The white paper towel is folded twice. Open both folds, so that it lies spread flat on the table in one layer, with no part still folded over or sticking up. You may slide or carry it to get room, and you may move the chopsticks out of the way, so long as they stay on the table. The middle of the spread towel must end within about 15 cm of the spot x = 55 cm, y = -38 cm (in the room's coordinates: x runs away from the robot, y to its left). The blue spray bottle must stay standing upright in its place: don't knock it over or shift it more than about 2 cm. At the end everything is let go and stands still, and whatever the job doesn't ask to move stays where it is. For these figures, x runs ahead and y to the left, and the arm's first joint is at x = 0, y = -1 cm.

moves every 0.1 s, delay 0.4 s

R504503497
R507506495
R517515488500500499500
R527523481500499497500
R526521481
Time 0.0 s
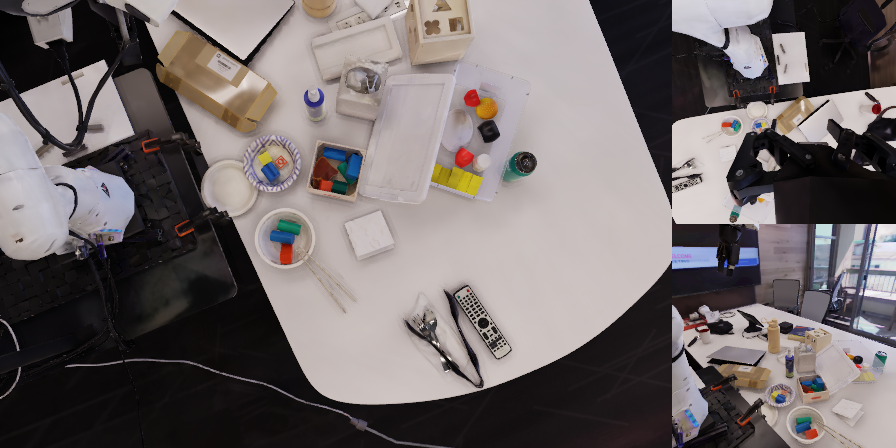C587 R416692333469595500474491596088e341627262

R528523479500499497500
R530524478500499497500
R534527475500499496500
R526520480500499497500
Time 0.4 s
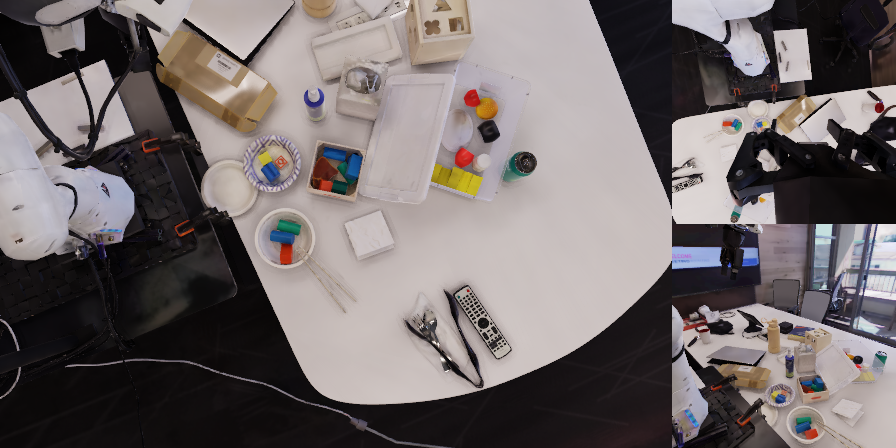C587 R420696329470595500474491596088e342626262

R526521479500499497500
R528523478500498497500
R533527475499498496500
R526521480499499497500
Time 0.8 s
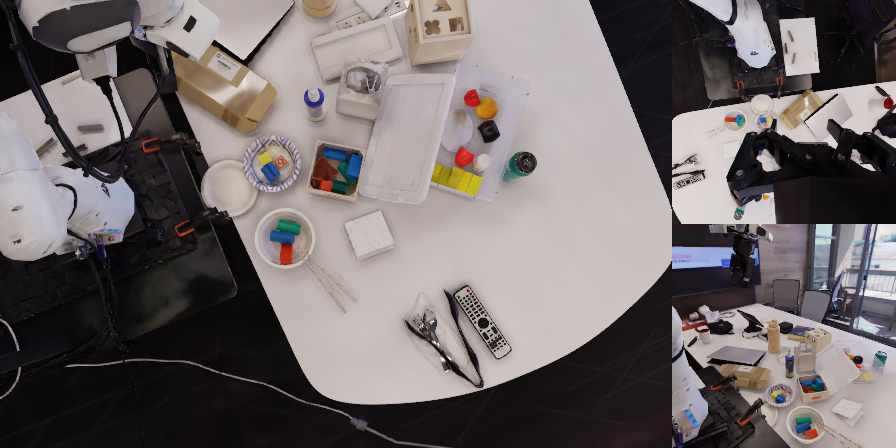C587 R427702325472596501473491596088e344626263

R527522479499499497500
R529523478500498497500
R533526474500498496500
R526520479500499497500
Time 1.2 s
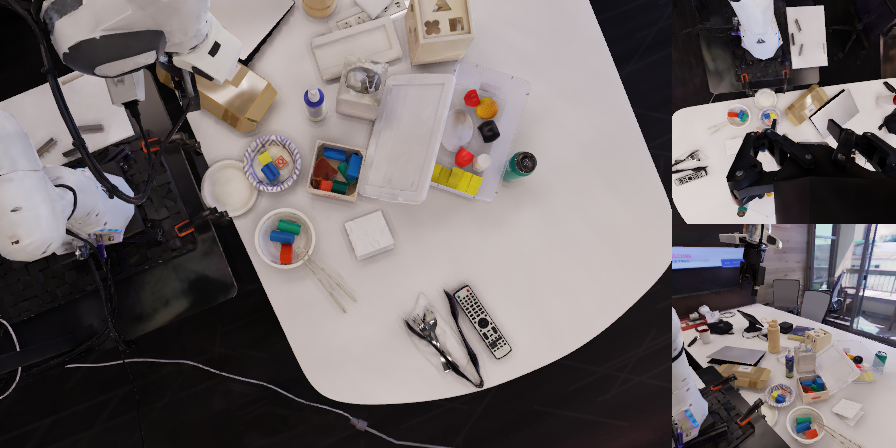C587 R434709319474596501473492596088e347625264

R527522479499499497500
R529523478499498497500
R533527475499498496500
R526521479499498497500
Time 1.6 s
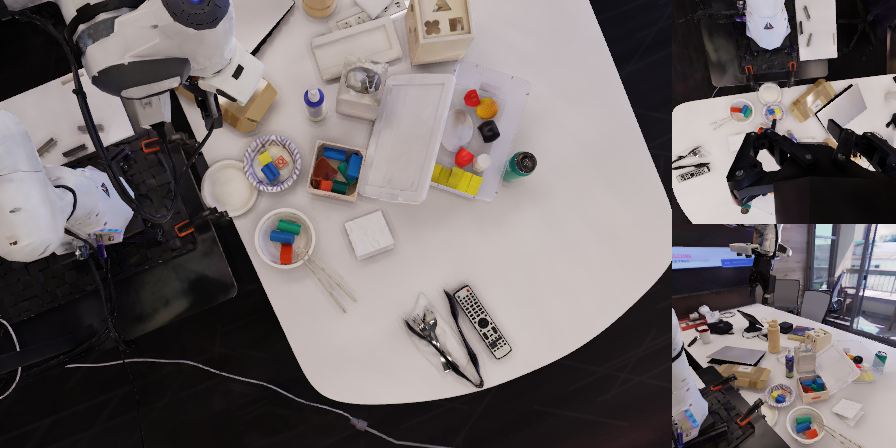C587 R442716314476597501472492596088e351624266

R526522478499498497500
R529523477499498497500
R533526474499498496500
R526520479
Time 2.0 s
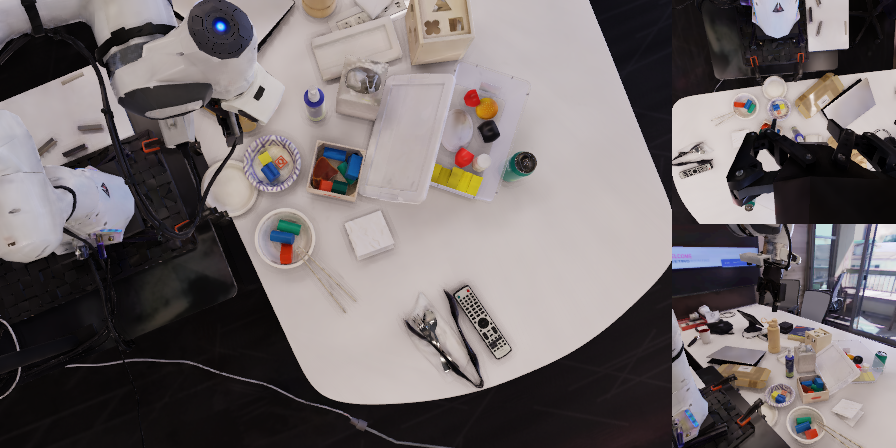C587 R449722309478598501471493596088e356623268

R526522478
R529523477499498497500
R534525474499498497500
R528519479499499497500
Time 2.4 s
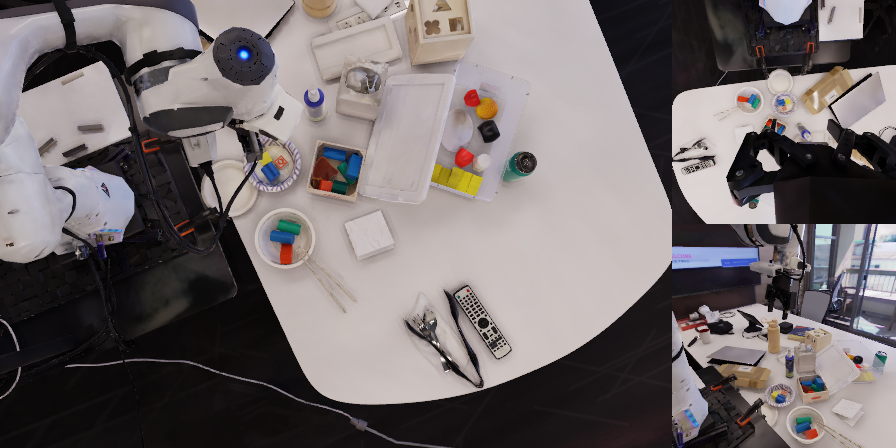C587 R457729303481598501471494595088e362622269

R529520478
R533521478499498497500
R537524475499498497500
R531518479499498498500
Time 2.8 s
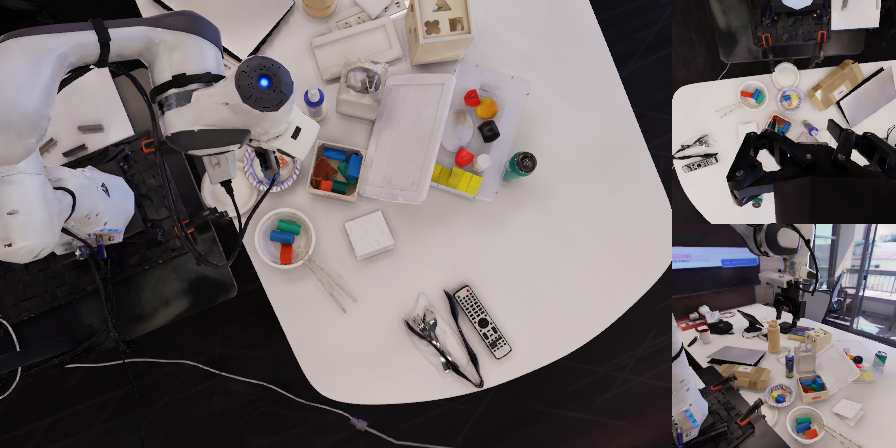C587 R463736298483598501470494595088e368622271

R532520478498498498500
R534521477498498497500
R538524474499498496500
R531519478499498497500
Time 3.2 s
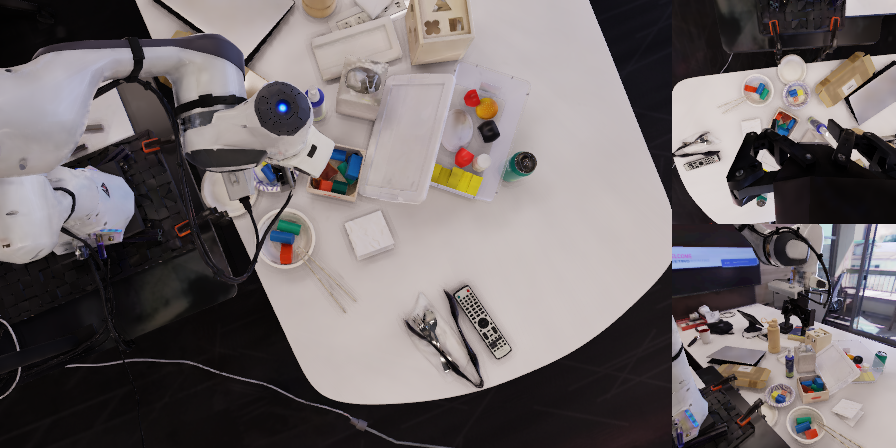C587 R470743292485599501470494595088e376622272

R532520477499498498500
R534522478499498498500
R538525476499498497500
R531519481
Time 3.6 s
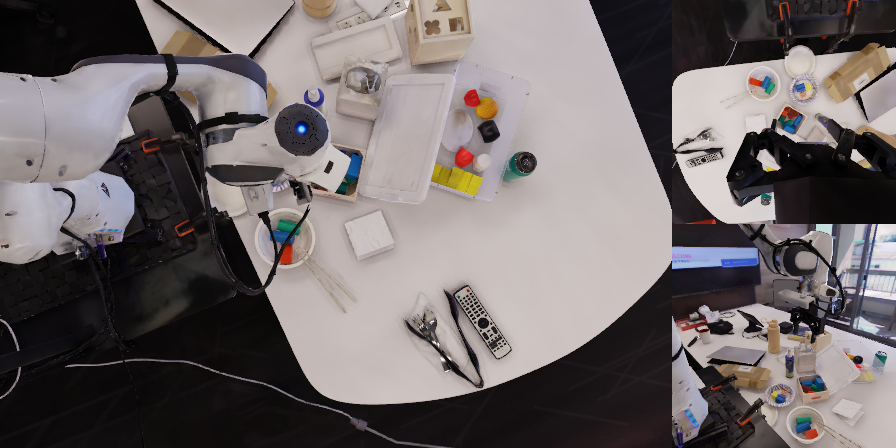C587 R478750287487599501469495595088e384623274

R531522480
R533523480500499497500
R537527478501499497500
R530521483501499497500
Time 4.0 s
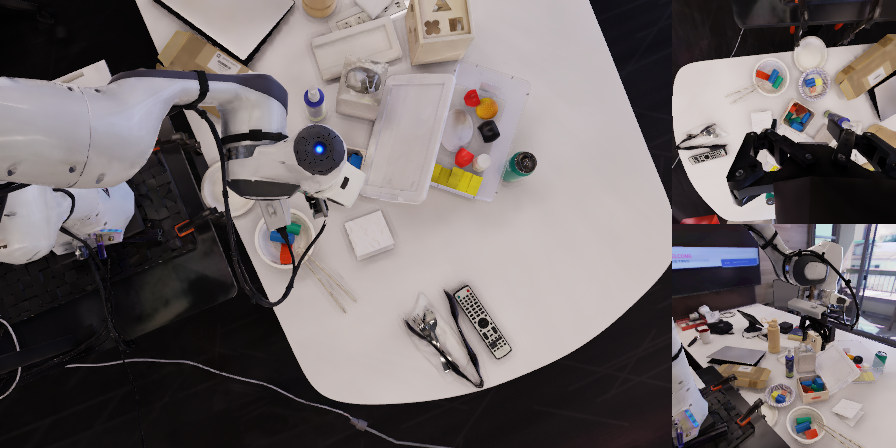C587 R485756281489599500468497595088e392625275

R531524483
R533526483501499497500
R537529481501499497500
R530523484
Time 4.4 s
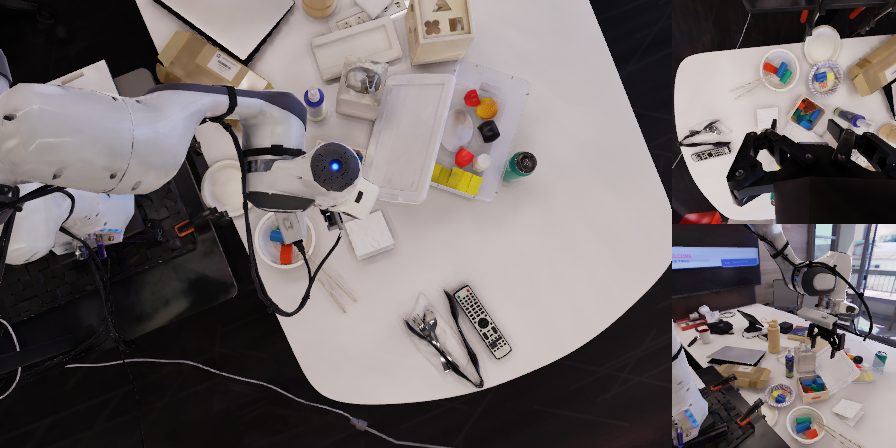C587 R492763275491600499467498594088e401629276

R530526483501500498487
R532528483502500497487
R535532481502500497489
R529525485
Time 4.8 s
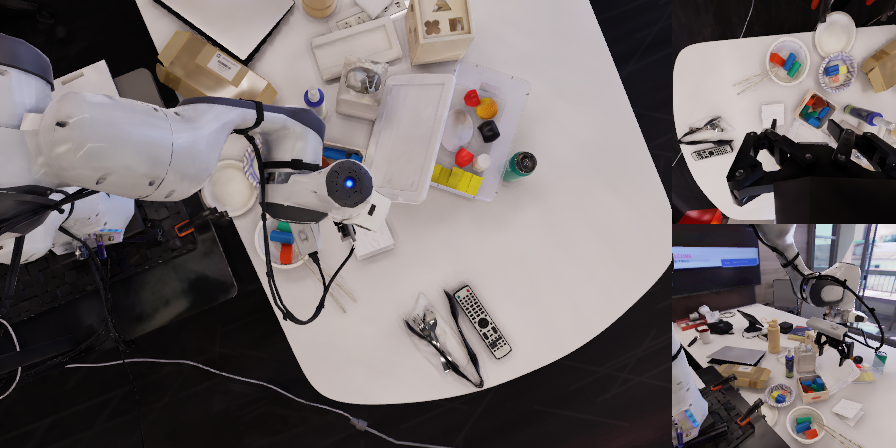C587 R499771270493600498466499594088e410633276

R530528486501499498490
R531530487501499497490
R534534486502499497492
R528527489502499497500
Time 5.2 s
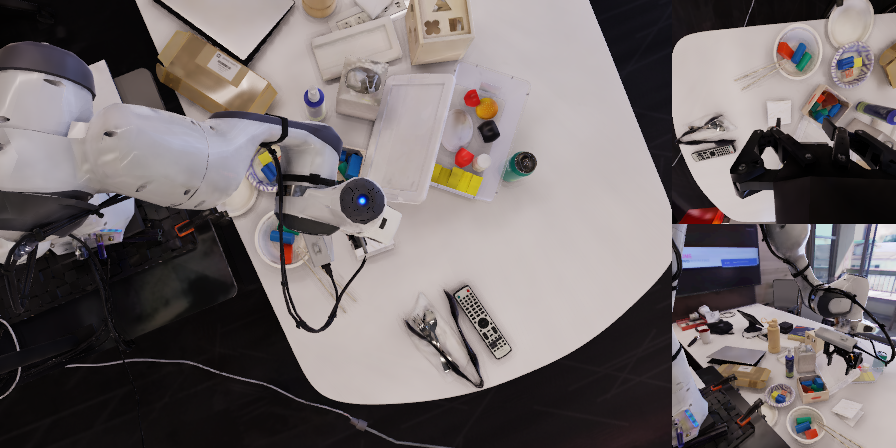C587 R505779265494600499466499594075e418639276

R529529488502499497489
R531531487502499497489
R532532487502500497492
R529527489502500497500
